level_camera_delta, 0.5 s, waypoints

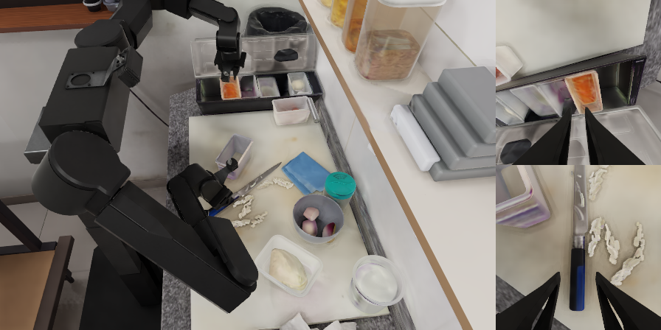R -80 855 590, 29 91 29, 68 1 -73, 48. L -57 742 1040, 2 98 17, -99 0 15, 18. Camera 922, 0 77 64, 100 0 0

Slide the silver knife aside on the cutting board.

R499527503499501500501 L500500500500500500501
